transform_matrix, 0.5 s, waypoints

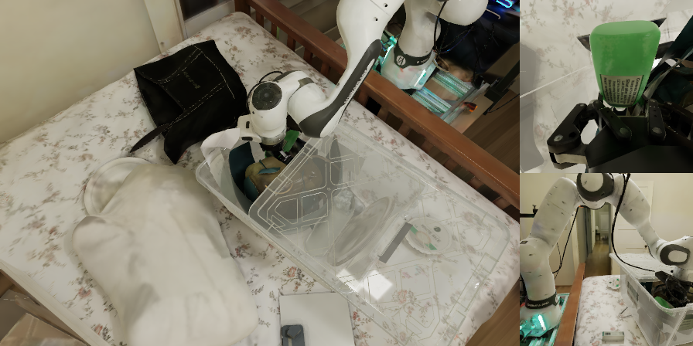R 600 -48 130, -12 -4 -99, -1 100 -4, 61. Camera 1008 339 1123, -30 -33 -89, -74 67 0
matrix: -0.993 -0.007 -0.121 0.600 -0.002 0.999 -0.038 -0.048 0.121 -0.037 -0.992 0.130; gripper: 0.061

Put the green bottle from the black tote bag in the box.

matrix: -0.991 -0.016 -0.132 0.601 -0.013 1.000 -0.024 -0.046 0.133 -0.022 -0.991 0.069; gripper: 0.021
